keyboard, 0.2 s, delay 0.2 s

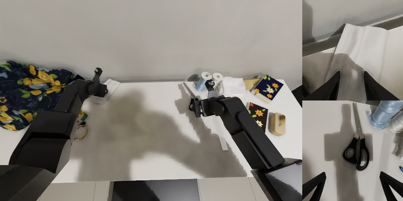R 235 548 285, -12 87 47, 97 1 24, 93. L -273 625 426, 15 87 47, 96 -1 -29, 40. Base. Camera 642, -1 87 50, 100 1 0

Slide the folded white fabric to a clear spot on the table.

L> d5 r6 i1 q1 j1 x1
